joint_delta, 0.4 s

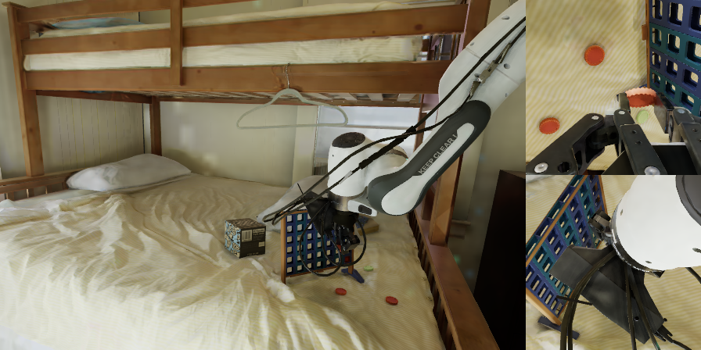R joints -25 18 18 -125 -52 146 157, 587 -121 253, 17 -38 -91, 82 -46 34, 30. Camera 193 593 609, 70 -68 -20, -69 -72 4

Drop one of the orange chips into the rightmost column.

R494398448427629596570471
